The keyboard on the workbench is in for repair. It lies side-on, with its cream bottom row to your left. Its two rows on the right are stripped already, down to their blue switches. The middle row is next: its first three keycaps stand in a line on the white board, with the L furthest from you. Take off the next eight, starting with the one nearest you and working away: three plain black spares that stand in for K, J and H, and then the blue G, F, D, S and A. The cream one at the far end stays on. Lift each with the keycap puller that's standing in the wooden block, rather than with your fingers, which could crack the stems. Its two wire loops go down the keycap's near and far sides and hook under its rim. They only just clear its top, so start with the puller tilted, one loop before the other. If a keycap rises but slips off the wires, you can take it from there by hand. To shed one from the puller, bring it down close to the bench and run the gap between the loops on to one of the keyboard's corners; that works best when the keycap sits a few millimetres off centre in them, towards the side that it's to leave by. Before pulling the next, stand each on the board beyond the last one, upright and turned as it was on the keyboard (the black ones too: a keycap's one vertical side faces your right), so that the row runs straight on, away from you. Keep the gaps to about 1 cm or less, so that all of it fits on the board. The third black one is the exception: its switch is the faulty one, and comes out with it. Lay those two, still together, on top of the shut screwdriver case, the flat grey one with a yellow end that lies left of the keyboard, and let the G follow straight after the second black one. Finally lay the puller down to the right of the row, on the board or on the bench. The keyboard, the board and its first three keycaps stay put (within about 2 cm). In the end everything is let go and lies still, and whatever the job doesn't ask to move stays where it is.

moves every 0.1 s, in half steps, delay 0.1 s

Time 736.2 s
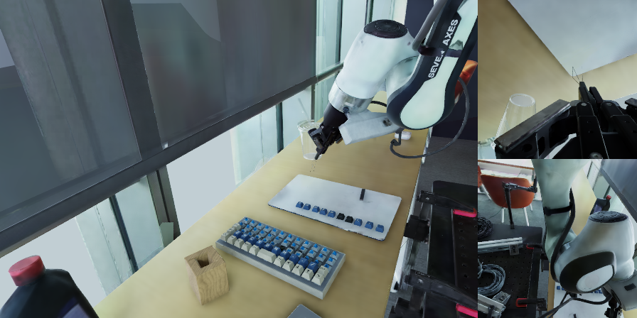C524 R549583434481586547408501461008e597448344

R476534519505498504493
R474530515
R473528514
R475528512
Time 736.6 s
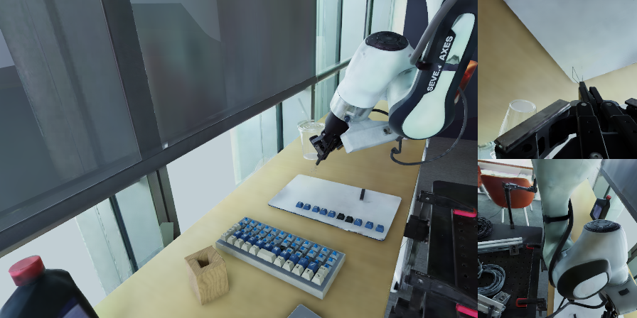C524 R549586435481586547408501461008e594451344

R475528512
R475526512
R473522511
R473516511
